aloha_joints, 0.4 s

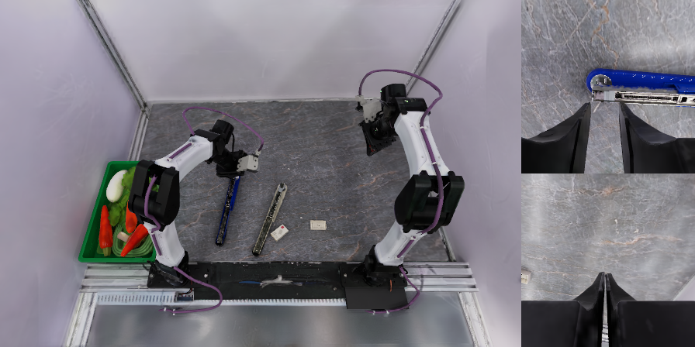R joints -3 101 96 -68 -7 -22, 361 -312 179, 31 12 -94, 35 -94 0, 0. L joints -20 106 77 -49 21 77, 349 144 65, 6 -41 -91, -98 13 -13, 26. Camera -162 16 963, 49 3 -87, 0 -100 -3
[-0.348, 1.857, 1.337, -0.846, 0.369, 1.336, 0.32, -0.057, 1.756, 1.671, -1.181, -0.126, -0.388, 0.00]

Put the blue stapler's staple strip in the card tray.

[-0.362, 1.856, 1.317, -0.821, 0.348, 1.326, 0.32, -0.057, 1.756, 1.671, -1.181, -0.126, -0.388, 0.00]
